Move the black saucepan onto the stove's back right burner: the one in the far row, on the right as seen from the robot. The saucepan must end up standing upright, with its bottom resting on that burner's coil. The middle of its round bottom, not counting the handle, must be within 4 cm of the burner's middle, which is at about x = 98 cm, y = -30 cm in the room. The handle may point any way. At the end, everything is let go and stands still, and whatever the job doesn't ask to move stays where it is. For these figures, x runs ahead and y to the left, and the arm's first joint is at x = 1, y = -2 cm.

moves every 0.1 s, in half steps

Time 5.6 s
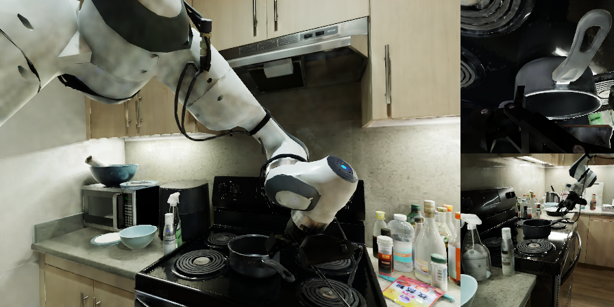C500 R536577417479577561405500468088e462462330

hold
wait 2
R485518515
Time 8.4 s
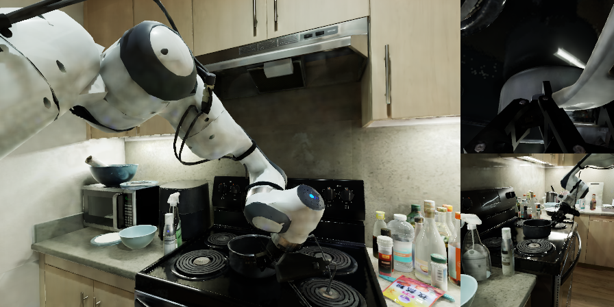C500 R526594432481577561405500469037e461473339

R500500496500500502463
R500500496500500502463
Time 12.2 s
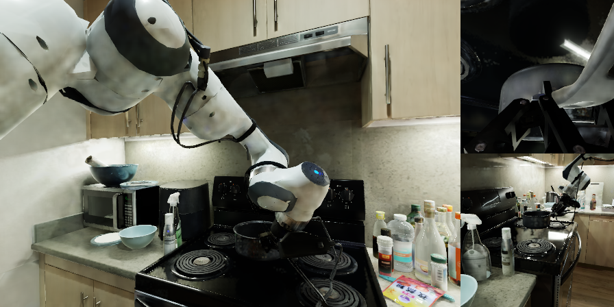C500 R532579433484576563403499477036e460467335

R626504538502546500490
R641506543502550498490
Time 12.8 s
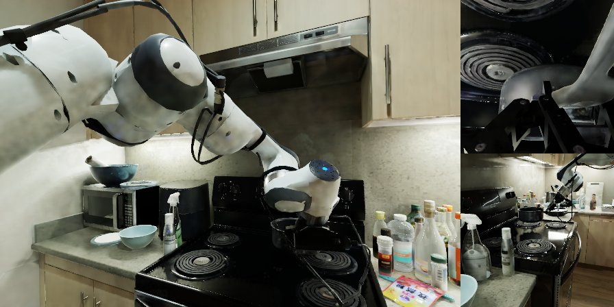C500 R557578438505576565400499510036e466478340

R643526547504550498490
R620544539502536496490
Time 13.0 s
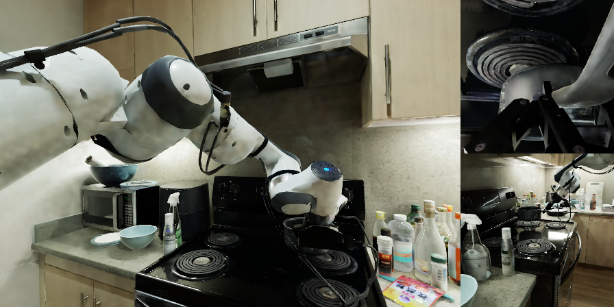C500 R568579442514576563403498524036e469487342

R600558533502524496490
R573562525503516494490
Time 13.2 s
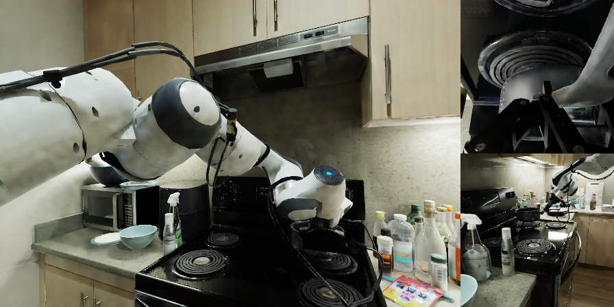C500 R573583443517577562404498529036e471495343

R556558517503510494490
R541542512503508494490
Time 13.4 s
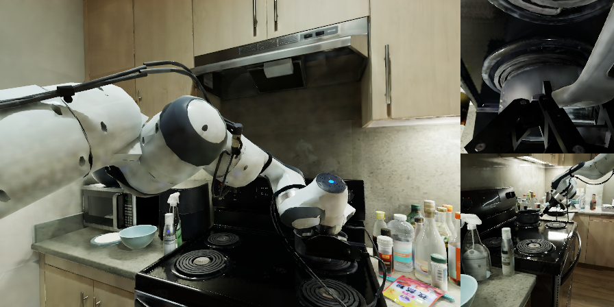C500 R576588444518577562405498530036e473500343

R533528511503506494490
R529514509506506495490
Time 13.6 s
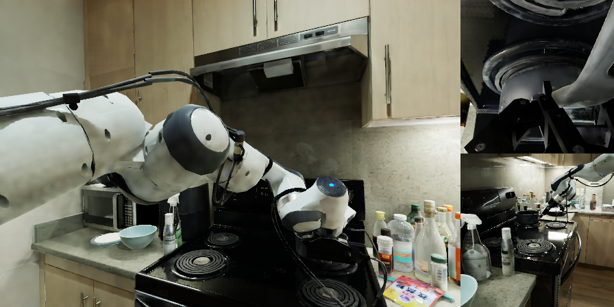C500 R576589445518576562404499530036e474503343

R524512504504506496490
R522510500504508498490
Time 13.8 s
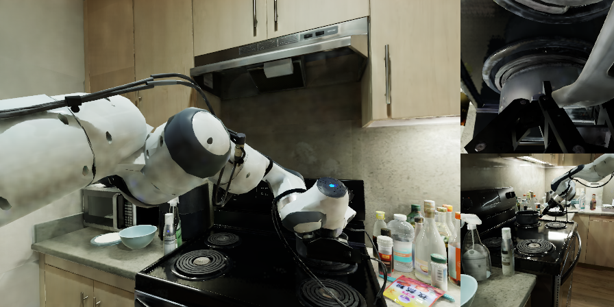C500 R577590446518576562404499529036e474504343

R520510498504508498490
R520510496502508498490
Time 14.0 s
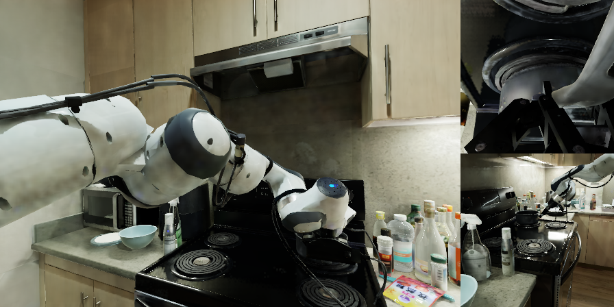C500 R577590446519576562405499530036e475504343

R520510496502506498490
R518510496502506498490
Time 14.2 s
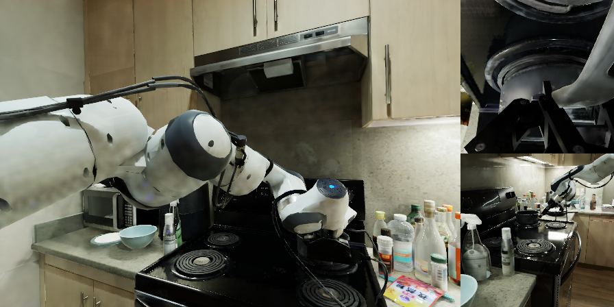C500 R578590446520576562405499531036e475505343

R514508497
R508506497
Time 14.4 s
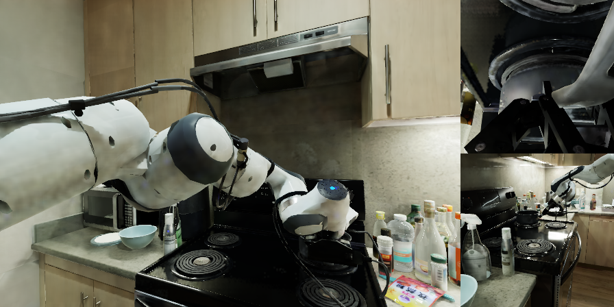C500 R579590445521575563405499532036e476506342

R502506498
R498506498
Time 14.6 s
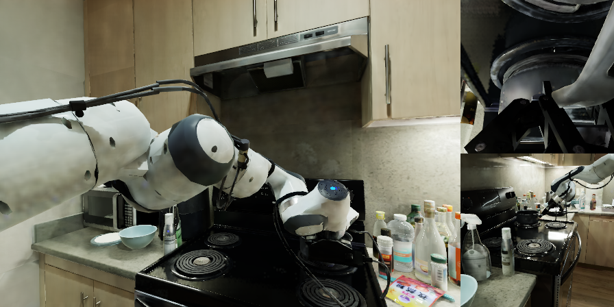C500 R580590445521575563406499533036e476506342

R498506498
R498506498
R498506498
R498506498
R498506498
R498506498
R498506498
R498506498
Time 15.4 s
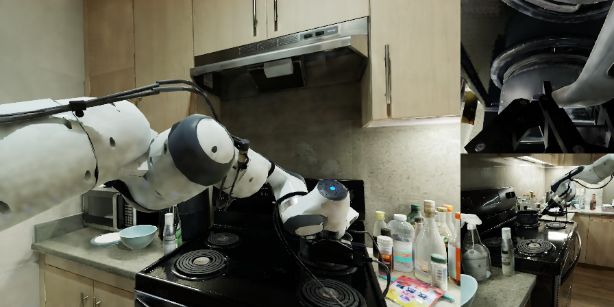C500 R580590445521575563406499533036e476506342

R498506498500498500521
R498506498500498500521
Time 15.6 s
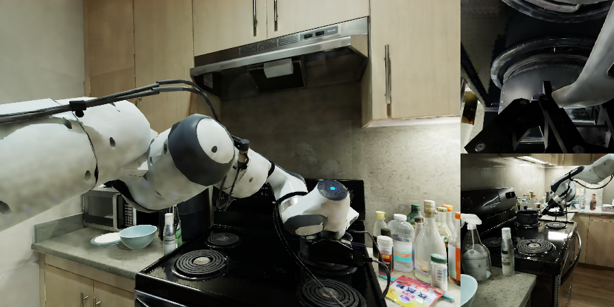C500 R580590445521575563406499533036e476506342

R498506498500498500521
R498502498500498500514
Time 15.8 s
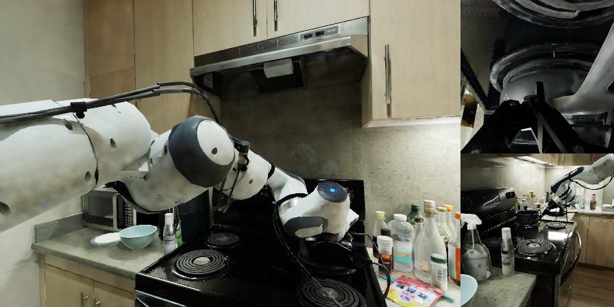C500 R579592445521575562406499533054e476507342

R500494502500498498505
R500488502
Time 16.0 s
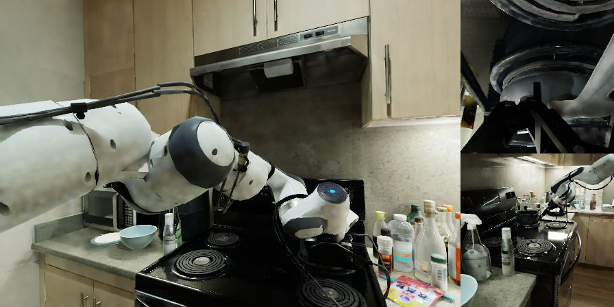C500 R579592445521575562406500533057e476507342

R500488502
R500492500
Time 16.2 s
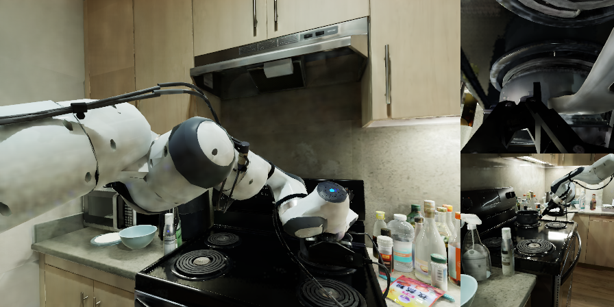C500 R580592445522575562405500532057e476507342

R498494500
R498494498
R498496498
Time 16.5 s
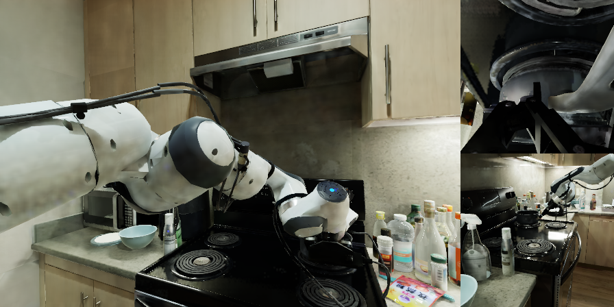C500 R580591445522575562405501532057e476507342

R498496498
R492476481500500502530
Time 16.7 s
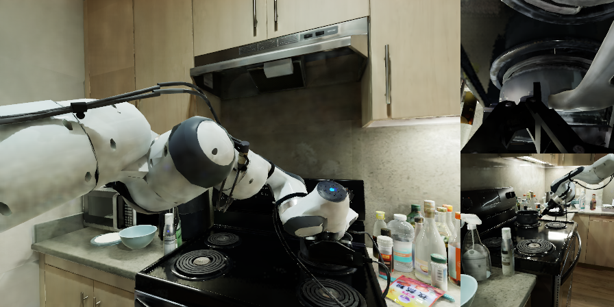C500 R580591446522575563405501532059e476506342

R486456463500500502530
R476424438500502502527
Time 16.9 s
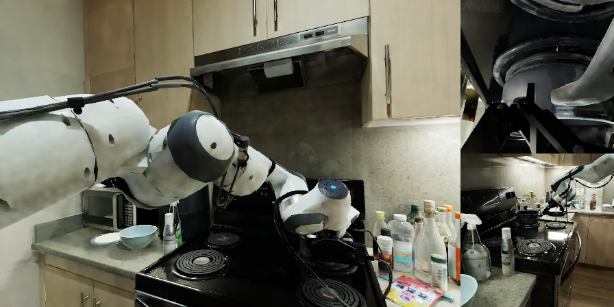C500 R581588444522575562405502532073e475503342

R462398417500502504519
R451394412500502504510
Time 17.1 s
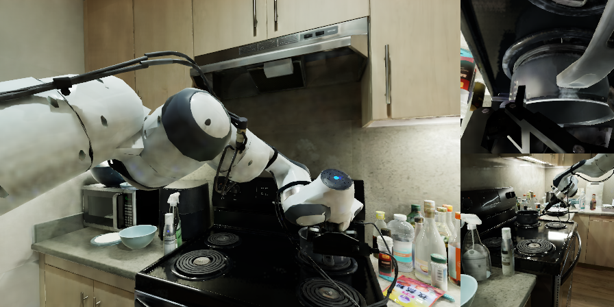C500 R581580439523574563405503532087e474494341

R441400413501502506500
R443438433501500506500
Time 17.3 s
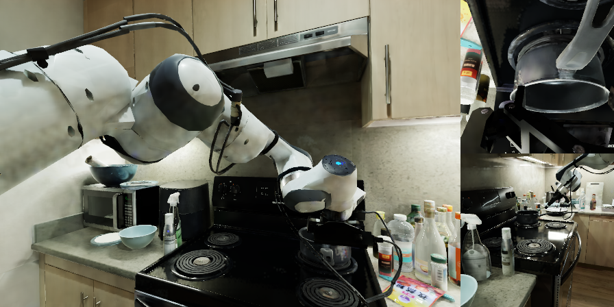C500 R580572434523574563405503532088e472484339

R449472453499500508500
R461498470499502506500
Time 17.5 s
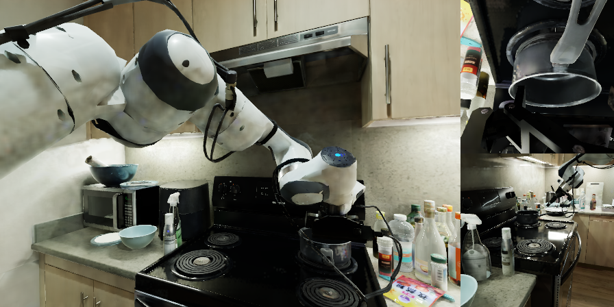C500 R578569432523574563405502532088e470479337

R470510481499502506500
R479512486
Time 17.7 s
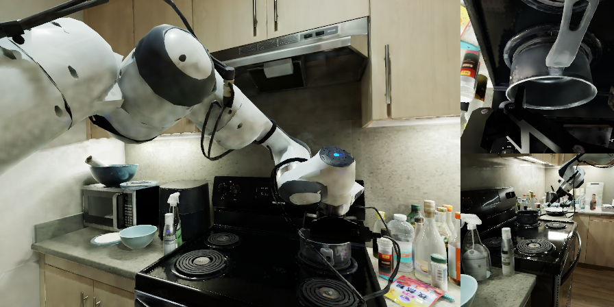C500 R575570431522575563405501532088e469477337

R487508489
R491500491
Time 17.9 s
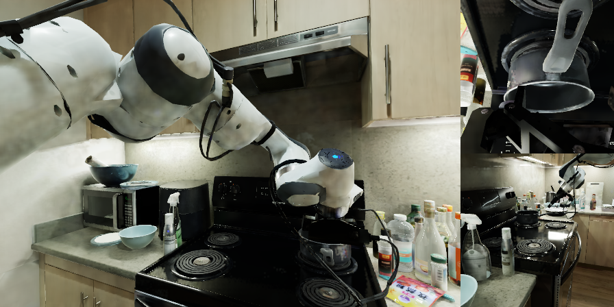C500 R574571430521575562405500532088e469477337

R497494494
R500492498
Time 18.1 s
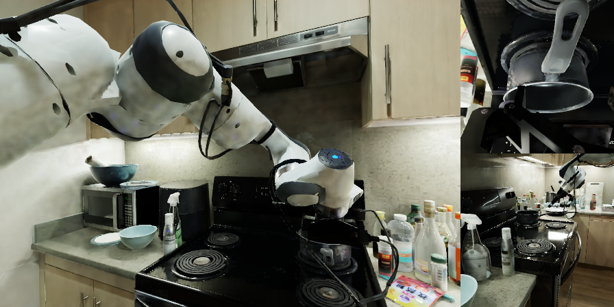C500 R574570430521575562405499532088e469476337

R502494500
hold
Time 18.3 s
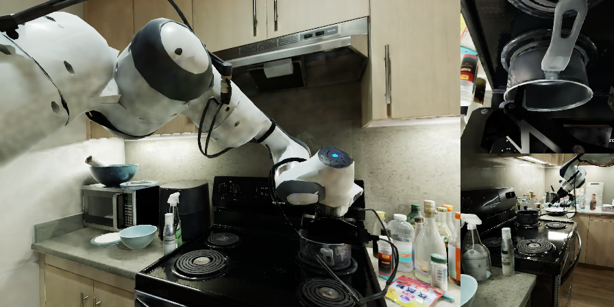C500 R574570430521575563405499532088e468476336

hold
R504504500
R504504500
R504504500
R504502500
R502502502
R502504502
R502504502
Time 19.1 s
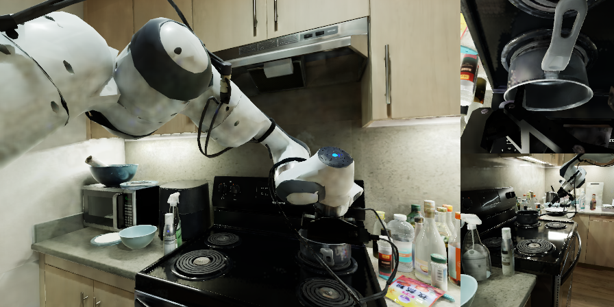C500 R574570429521575563405499532088e468476337

R502504502
R504504500
R502504502
R502502502
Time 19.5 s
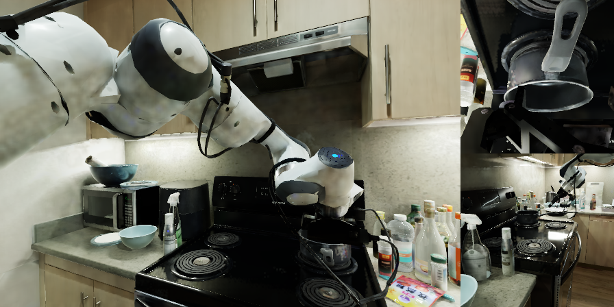C500 R574570429521575562405499532088e468476337

hold
R502498502
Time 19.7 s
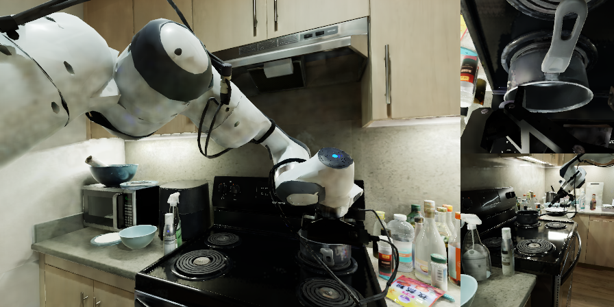C500 R574570429521575562405499532088e468476337

R502498502
R502498502
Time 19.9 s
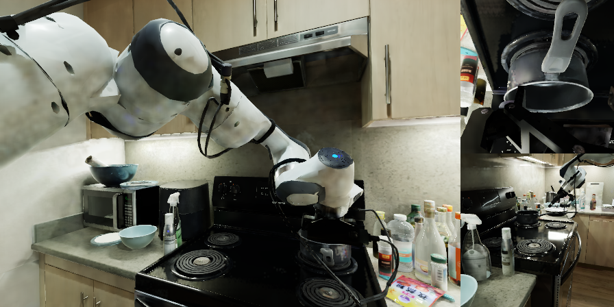C500 R574570429521575562405499532088e468476337

R502498504
R502498504
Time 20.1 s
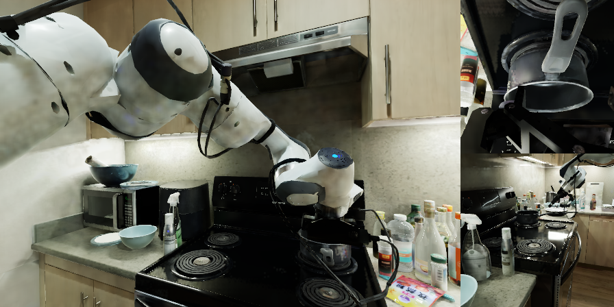C500 R574570429521575562405500532088e468476337

R502498504
hold
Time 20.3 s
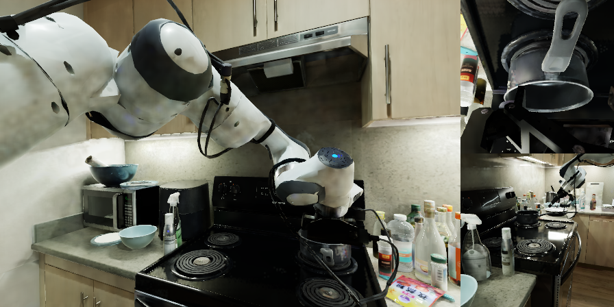C500 R574570429521575562405500532088e468476337

done
